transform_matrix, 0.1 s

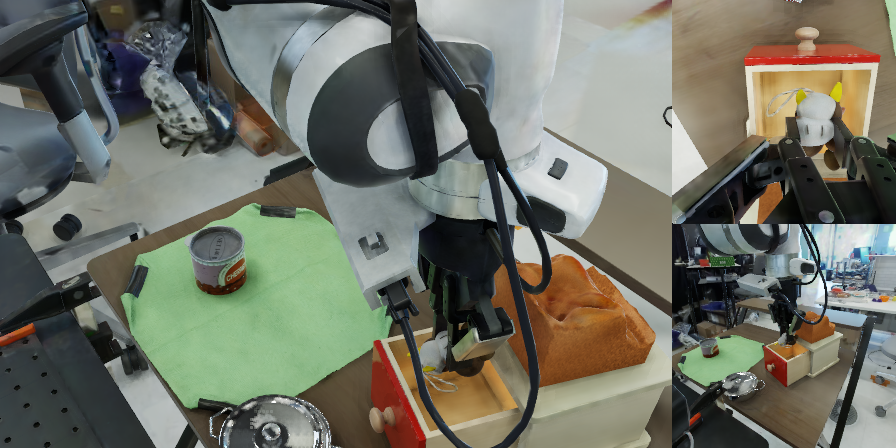R 580 -151 145, 2 -2 -100, 32 95 -1, 30. Camera 271 -428 614, 43 63 -64, 83 -56 0
matrix: -0.949 0.315 0.021 0.580 0.315 0.949 -0.021 -0.151 -0.026 -0.013 -1.000 0.145; gripper: 0.030

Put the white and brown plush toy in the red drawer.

matrix: -0.946 0.323 0.000 0.577 0.323 0.946 0.001 -0.142 0.000 0.001 -1.000 0.151; gripper: 0.000
